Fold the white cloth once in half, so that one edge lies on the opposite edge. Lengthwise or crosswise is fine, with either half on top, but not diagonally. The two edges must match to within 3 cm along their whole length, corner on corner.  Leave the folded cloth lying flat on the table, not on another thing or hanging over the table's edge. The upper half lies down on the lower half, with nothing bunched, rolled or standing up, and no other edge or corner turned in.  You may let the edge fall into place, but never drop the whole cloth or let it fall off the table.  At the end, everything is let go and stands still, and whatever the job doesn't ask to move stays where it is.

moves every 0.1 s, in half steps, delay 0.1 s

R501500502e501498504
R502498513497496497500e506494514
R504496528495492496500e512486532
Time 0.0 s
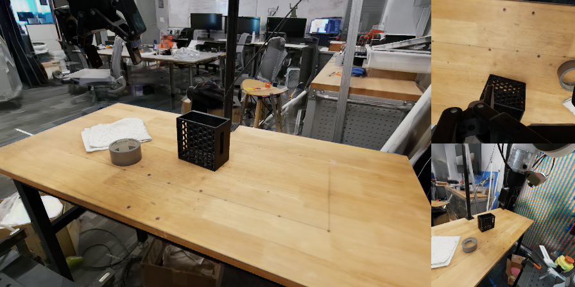C527 R458523369522596516407516533088e398439250

R507492550491488493500e521476558
R512490574486482490500e532468586
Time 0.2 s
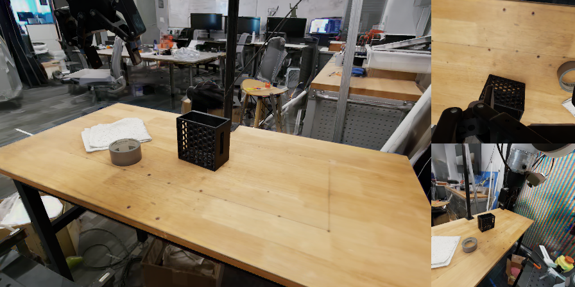C527 R458523369522596515407516532088e399438251

R513490599482476489500e542462614
R513498622480472490500e553460640
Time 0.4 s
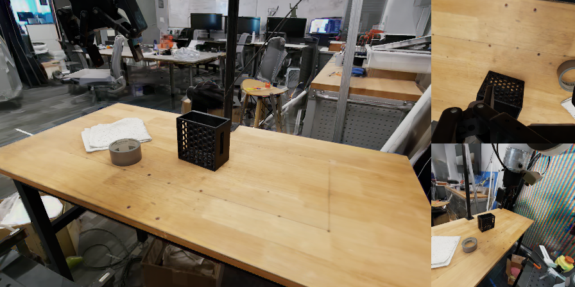C527 R458522373524596514406519528088e400437254

R509508642477468491500e564464662
R504522659475464493500e573474681
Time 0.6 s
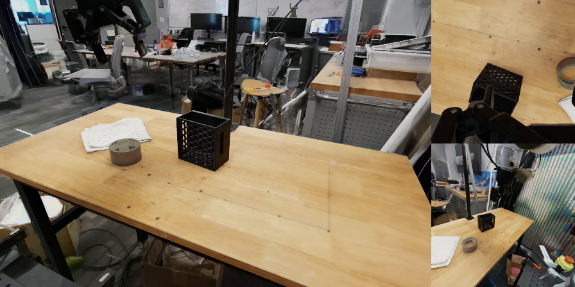C527 R458522381526596512405523521088e403434262

R498536674473462494500e579488695
R491552685474460497500e585504705
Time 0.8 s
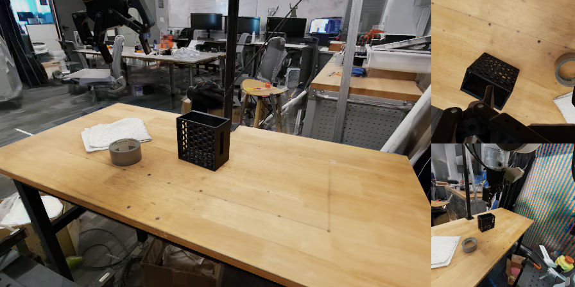C527 R457523391527596510404526511088e407432273

R483566691475460499500e589524711
R476582693476460504500e591546711
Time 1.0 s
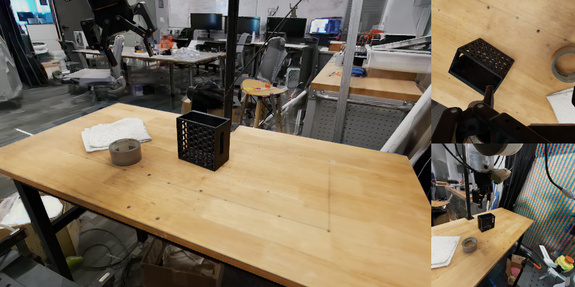C527 R455527403527596508404528500088e412432285

R466594692477460506500e590566709
R458606690481460509500e590588703
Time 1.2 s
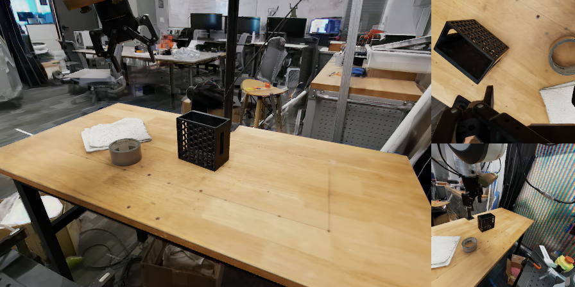C527 R453533416526596506404527489088e418434299

R456614683484464514500e589606692
R459622671485466516500e584622678
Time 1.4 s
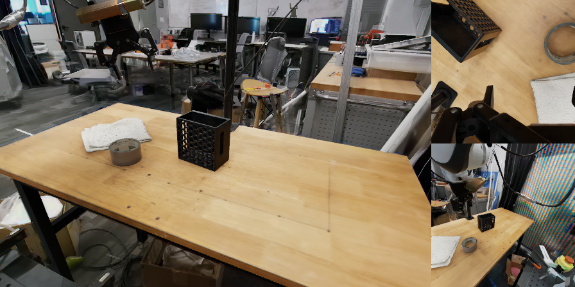C527 R448542428524597504406525478088e423439312

R463626660489472518500e578636662
R466626646490476520500e573646646
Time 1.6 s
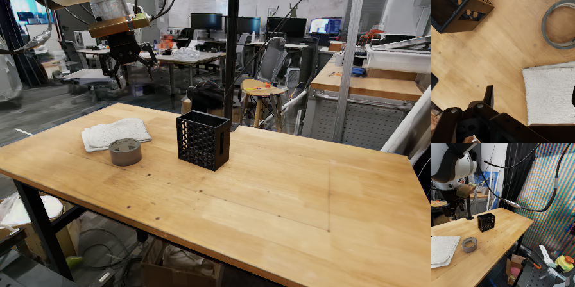C527 R444551439520598503407520469088e428447324

R471624629492480521500e566650627
R478620614494484521500e556650610
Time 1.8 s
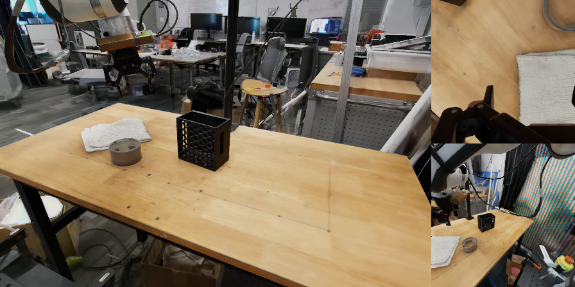C527 R440561448516599502408516463088e433456334

R485612598496488522500e547646590
R491602583496490520500e539636576
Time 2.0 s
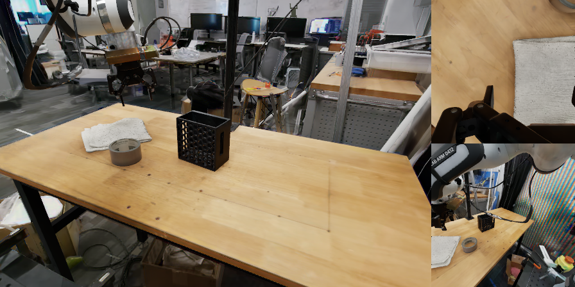C527 R437571455511599501409511459088e436465341

R497590568497494518500e530624561
R501574554498496514500e522608546
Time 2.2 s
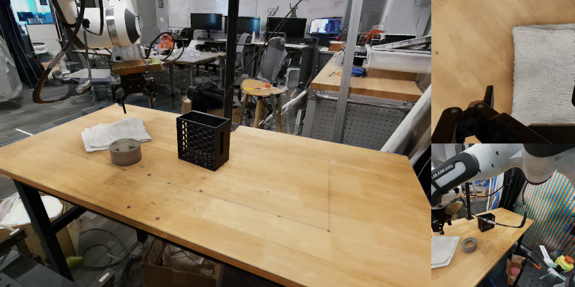C527 R436579460506600501410506457088e439474346

R504556543499498512500e515588534
R506534531498498508500e510564524
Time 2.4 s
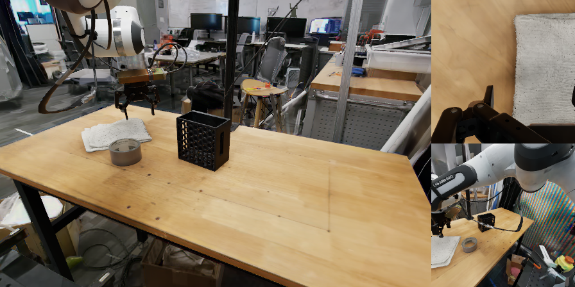C527 R436586463503600501410503457088e441480349

R506512523e506542514
R506498516
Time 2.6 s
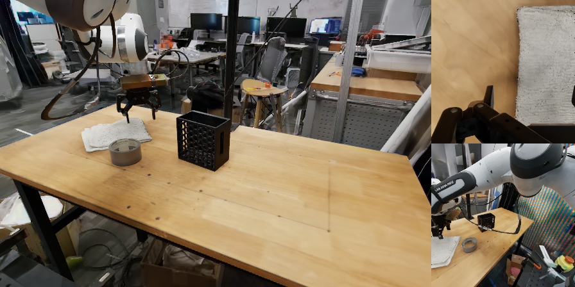C527 R436589465501600500410501457088e441485351

R505490512
R506490508
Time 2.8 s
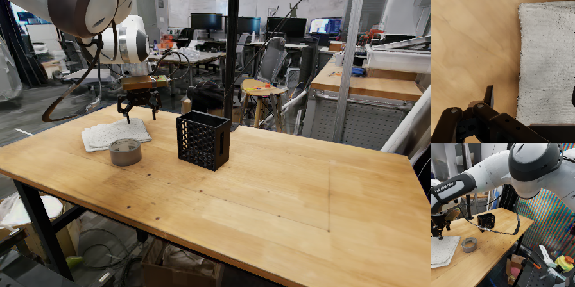C527 R436590465500600500410500457088e441486351

R507492506
R505494505
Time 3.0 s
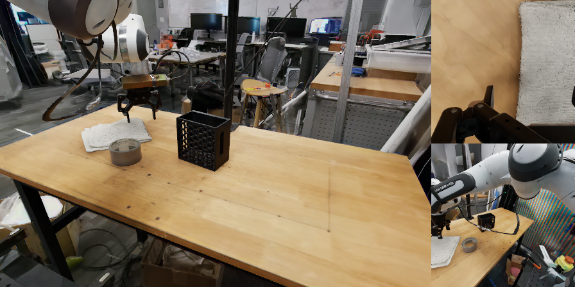C527 R436589466500600500410500457088e441487351

R503498503
hold
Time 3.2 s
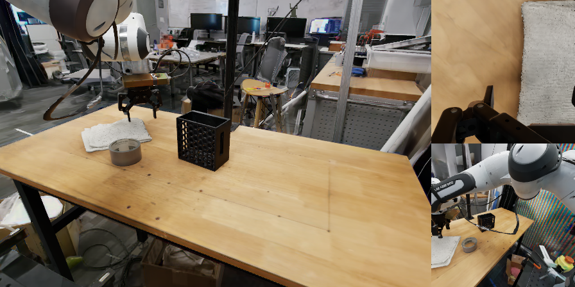C527 R436588466500600500410500456088e441487351

hold
hold
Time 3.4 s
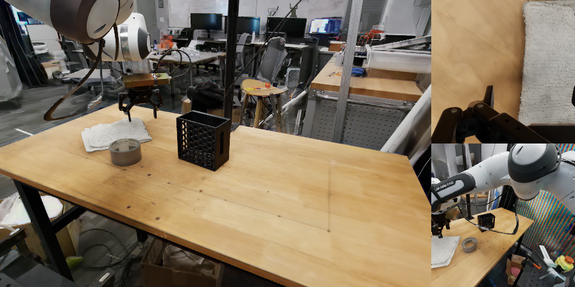C527 R436588466500600500410500456088e442488352

hold
hold
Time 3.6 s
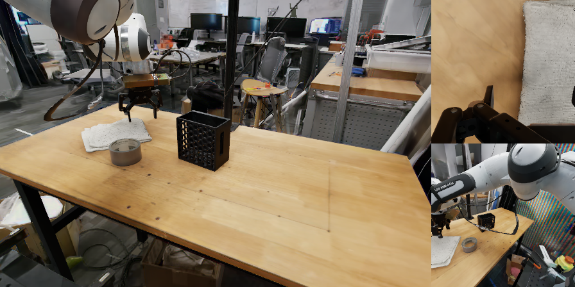C527 R436589466500600500410500456088e442488352

hold
R502504501500498500460
R503510503500498500460
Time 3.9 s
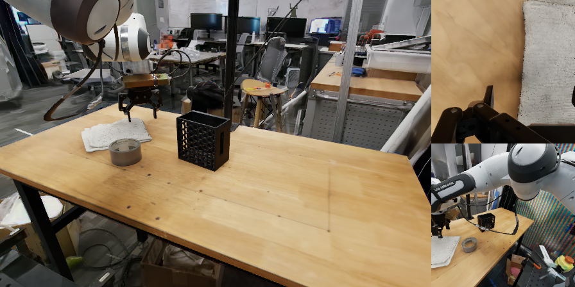C527 R436589466500600500410500456086e442488352

R505516504500498500460
R507520506500498500463
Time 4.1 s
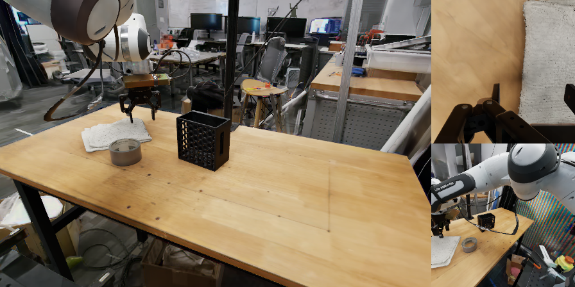C527 R436589466500600500411500455070e442488352

R506522508502498499472
R507522510502496499482
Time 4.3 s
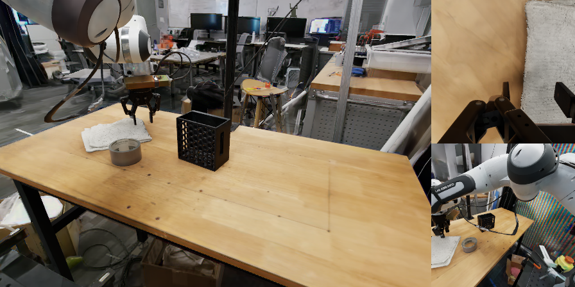C527 R437590466500600499411500455050e442489352

R505520510502498499492
R503520511
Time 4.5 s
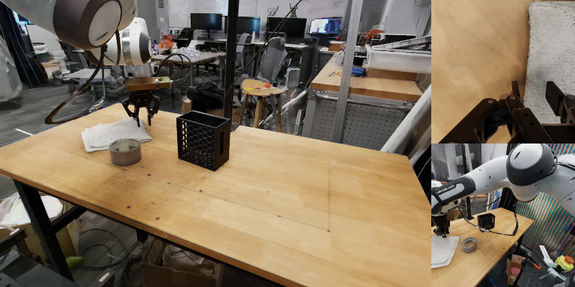C527 R437592466500600499411500454037e442490352

R501522511
R499524510
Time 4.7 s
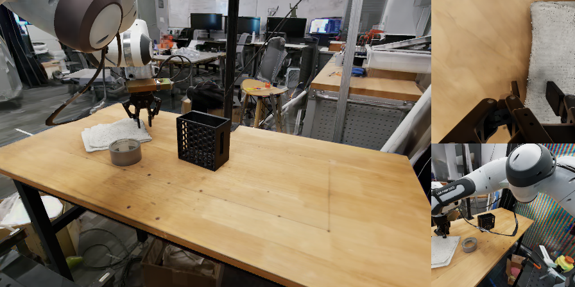C527 R438593466500600499411499454037e442491352

R499524512
R499520512
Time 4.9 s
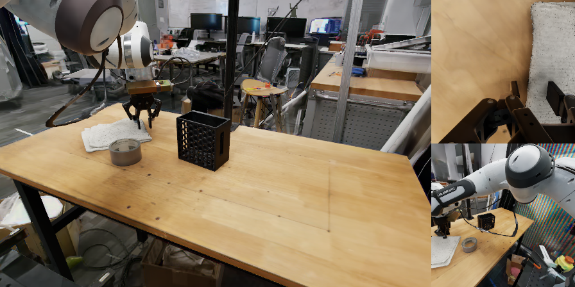C527 R438594466500600498411499454037e442492353

R500518515
R500520515
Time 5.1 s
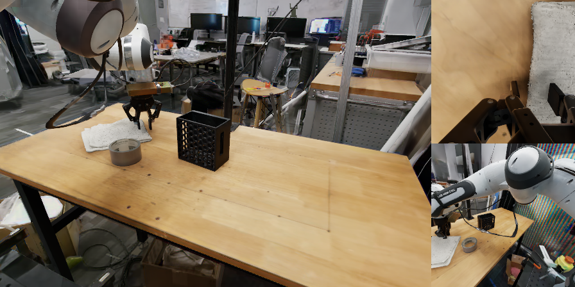C527 R437595466500600498411499454037e442492353

R500524515
R500528515
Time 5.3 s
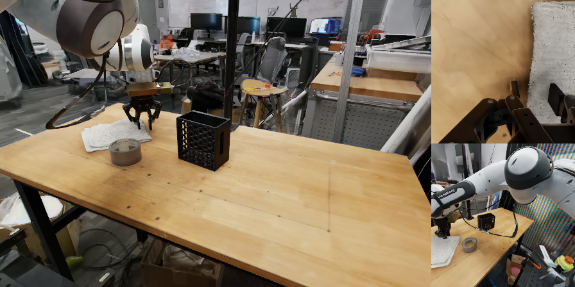C527 R437596466500600498411499454037e442493353

R498534514
R499532512
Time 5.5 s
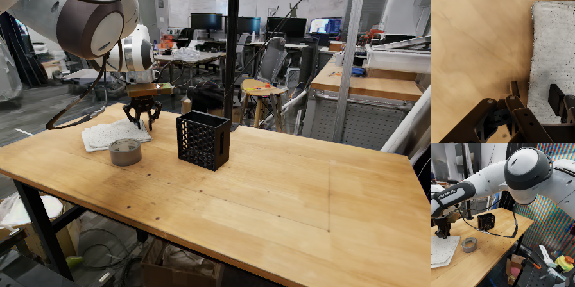C527 R438596466500600498411499454037e442493353

R499538512
R499542512
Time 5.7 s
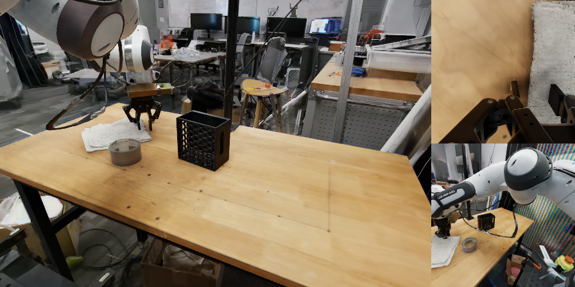C527 R437597466500600498411499454037e442493353

R499546512
R500500500500500500500
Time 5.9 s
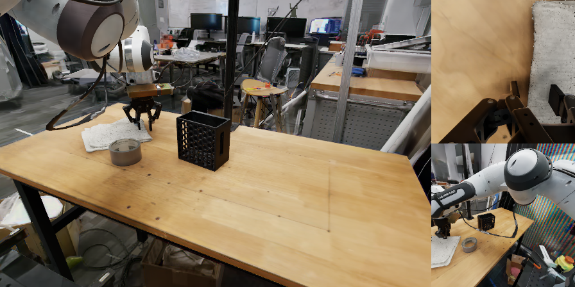C527 R437597466500600498411499454037e442493353

hold
hold
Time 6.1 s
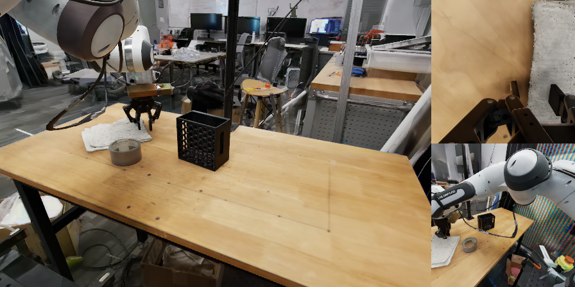C527 R438596466499600498411499454037e442493353

R499504498
R499506496500500500462
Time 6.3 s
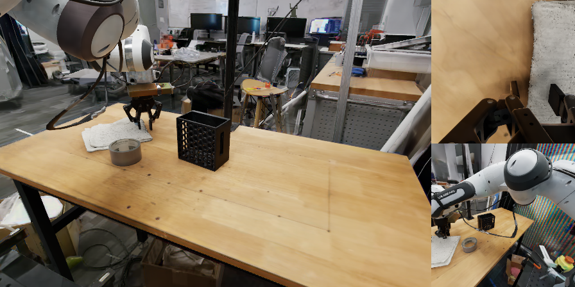C527 R438596467499600498411499454037e442493353

R499506496500500500462
R499506496500500500465
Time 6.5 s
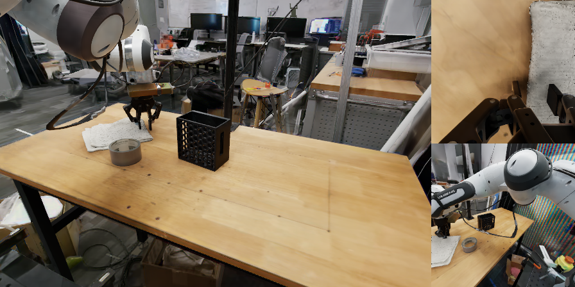C527 R437596467499600498411499454029e442493353

R501508496498500499475
R498514491498500499485
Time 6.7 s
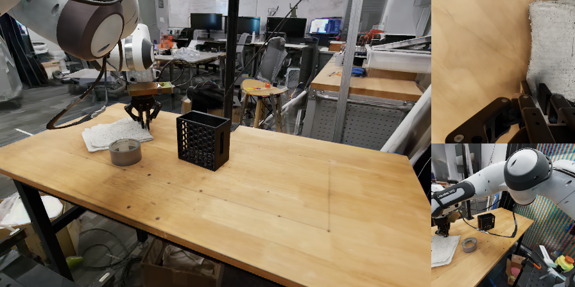C527 R438595467499600499411499454012e442493353

R496514491498500499490
R498484493506500487490
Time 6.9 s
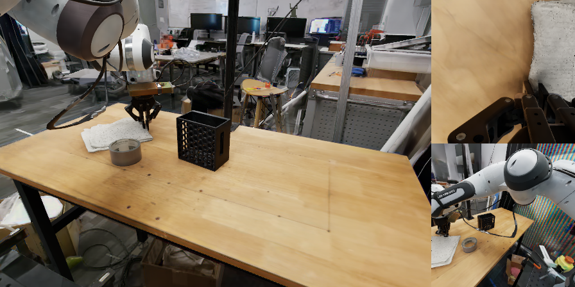C527 R438596467500600499411499454009e442493353

R500454494511500476490
R496418493519500462490
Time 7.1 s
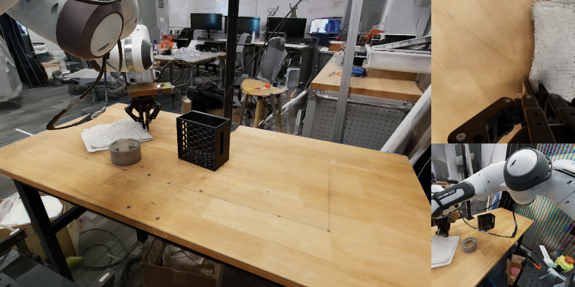C527 R438596467501600499412501453009e441492353

R495388490524502453490
R485366481528502448490
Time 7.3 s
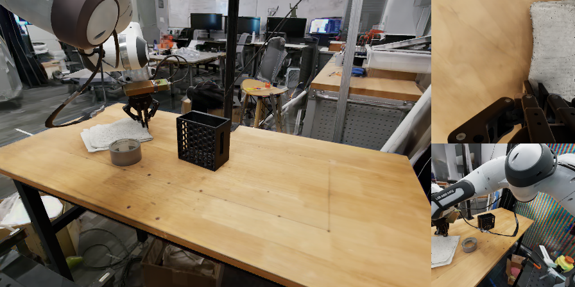C527 R437593468508600503412509453009e440488352

R478358469530500446490
R459368453530500446490
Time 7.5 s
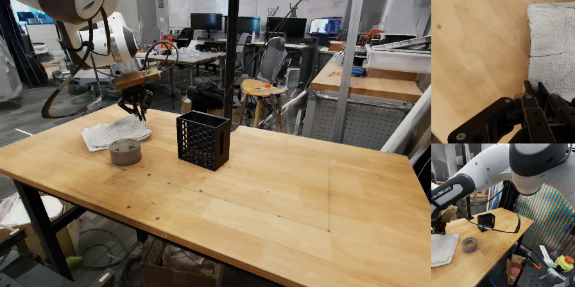C527 R435585468520598509414522453009e436480350

R446382441530502446490
R459416447524502461490
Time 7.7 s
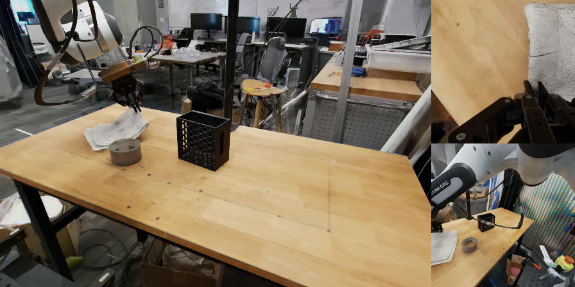C527 R432577466532593515419536454009e431472347

R478444460517502476490
R501464475512502489490
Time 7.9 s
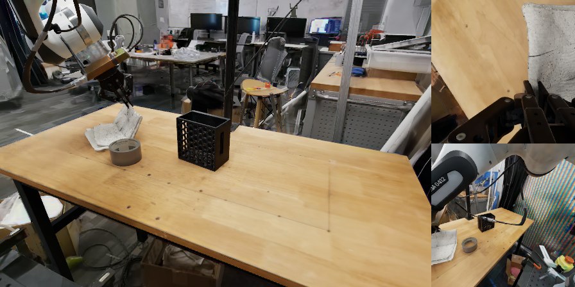C527 R427572463541589519423545456009e427466344

R516476488510502495490
R513480498509502496490
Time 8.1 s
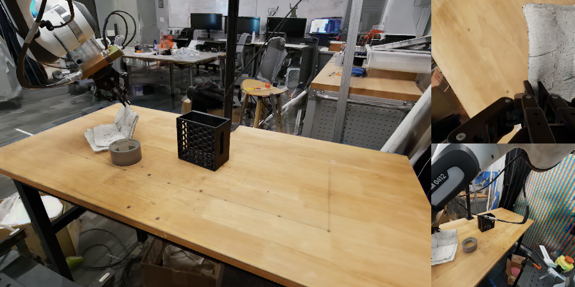C527 R427570461544588519424548457009e425463343

R504482501509500496490
R498482499509500498490
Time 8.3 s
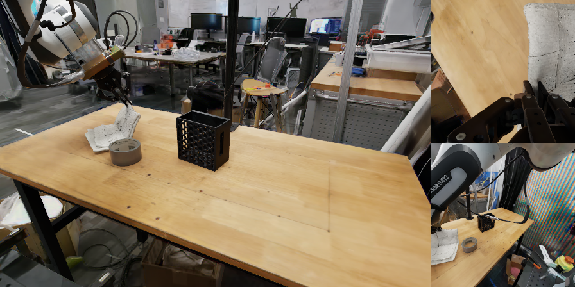C527 R428570461545587520424549458009e425463342

R496484499
R496490499
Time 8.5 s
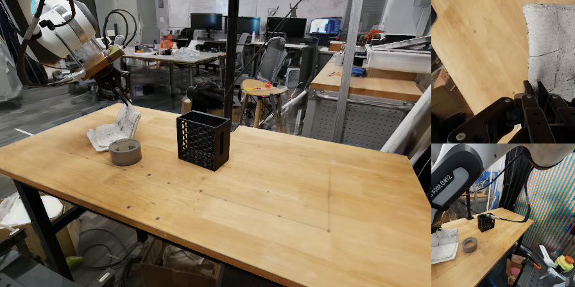C527 R428569461545586522424550459009e425462341

R498494499
hold
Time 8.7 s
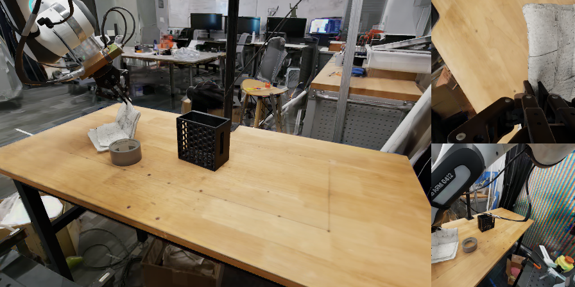C527 R428568460545586523424551459009e425461341

R499504502
R499504502
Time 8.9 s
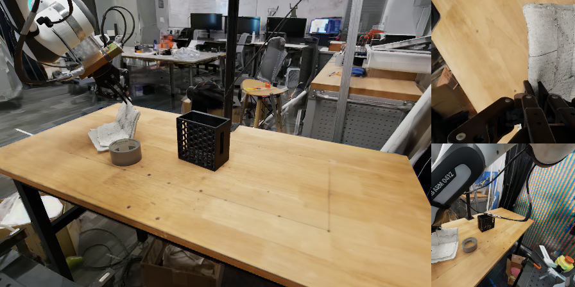C527 R428567460545586523424551459009e425460340

R499504504
R497504503
R497504503
R497504503
R497504503
R497504503
R499504504
R499504504
R501504502
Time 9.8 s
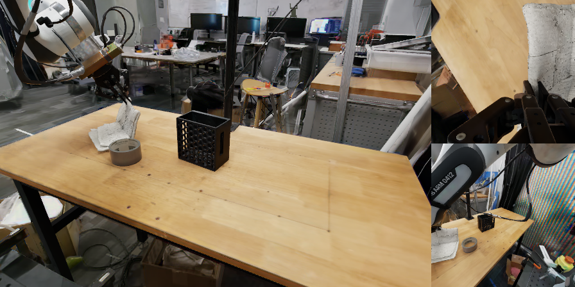C527 R428568460545586523424551459009e425461340

R501502504
hold
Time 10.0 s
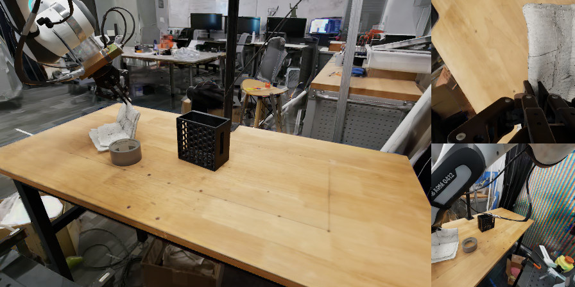C527 R428568460545586523424551459009e425461340

R501498504
R499498504
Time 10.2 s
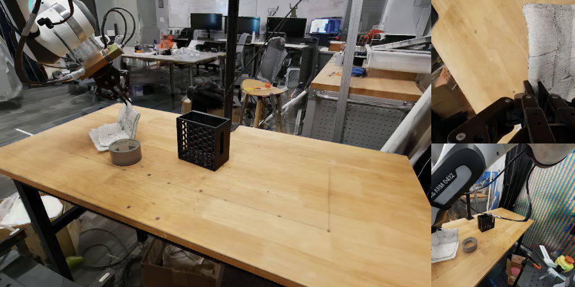C527 R428568460545586523424551459009e425461341

R499498504
hold
hold
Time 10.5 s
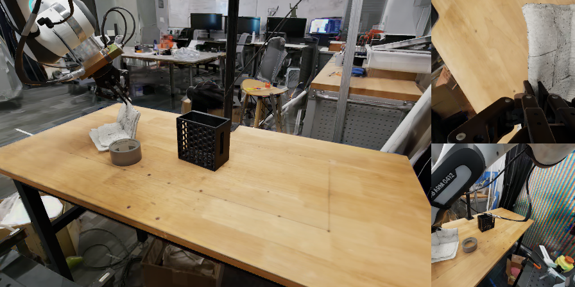C527 R428568460545586523424551459009e425461341

hold
hold
